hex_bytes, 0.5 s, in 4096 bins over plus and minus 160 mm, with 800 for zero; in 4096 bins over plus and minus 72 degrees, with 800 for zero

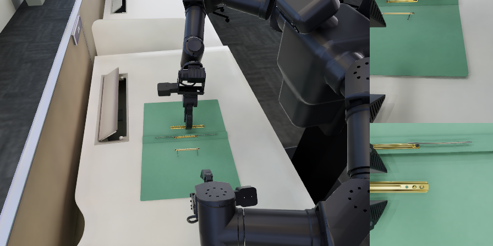R 13 810 824, -3 100 -1, -8 0 100, 40. L 67 781 478, -7 75 66, 7 67 -74, 92. Camera 833, 0 70 71, 100 0 0

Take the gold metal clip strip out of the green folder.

80080882F800800800C1C7FE87F8EB7DD7FA8065BB
